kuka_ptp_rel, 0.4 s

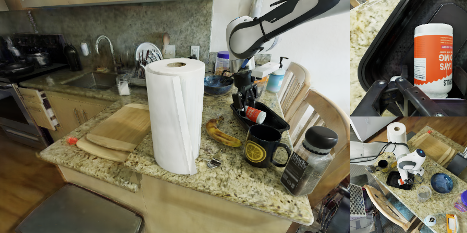R joints 9 21 -9 -101 1 104 -6, 558 -4 31, -33 -3 -94, -7 100 -1, 66. Camera 248 589 388, 69 -50 -52, -60 -80 -3

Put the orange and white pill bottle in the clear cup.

PTP_REL {A1 0.02, A2 0.07, A3 -0.01, A4 0.04, A5 0.01, A6 0.09, A7 0.00}
GRIP(66.0)
